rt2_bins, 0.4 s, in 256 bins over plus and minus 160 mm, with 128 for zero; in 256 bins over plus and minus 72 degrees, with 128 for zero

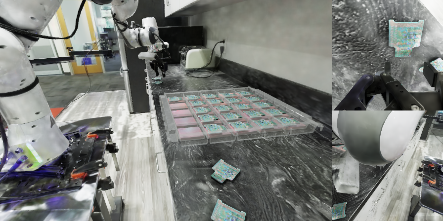R 514 544 47, 18 11 -98, -61 79 -2, 55. Camera 334 -521 324, 17 88 -45, 98 -21 -3

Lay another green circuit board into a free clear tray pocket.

0 128 128 128 128 128 128 94
